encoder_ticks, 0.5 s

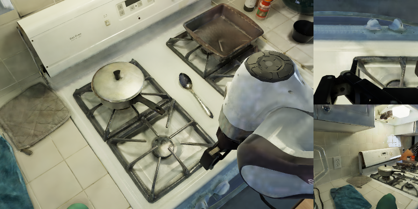R joints 10 -24 -4 -164 -3 140 9, 343 40 111, 0 1 -100, 0 100 1, 88. Camera 227 333 763, 43 -33 -84, -60 -80 0
2160,1770,2003,183,2012,3644,2153,88

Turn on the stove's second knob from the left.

done
